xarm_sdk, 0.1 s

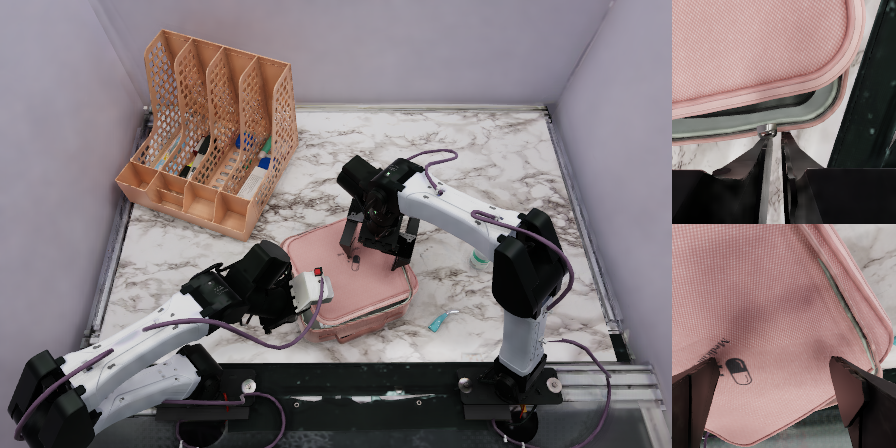R 247 -36 111, 11 -1 -99, -28 -96 -2, 88. L 126 127 90, 15 -59 -80, -97 -25 0, 10. Camera -172 50 968, 50 -1 -87, -1 -100 1
right.set_servo_cartesian([247.2, -36.3, 110.8, -179.1, -6.0, -16.5])
right.set_gripper_position(845)
left.set_servo_cartesian([125.8, 126.7, 89.5, 179.7, -37.2, -75.4])
left.set_gripper_position(100)

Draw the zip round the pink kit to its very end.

right.set_servo_cartesian([242.8, -50.3, 83.9, -184.4, -4.8, -16.0])
right.set_gripper_position(847)
left.set_servo_cartesian([125.1, 112.6, 82.6, 180.1, -37.7, -71.1])
left.set_gripper_position(0)
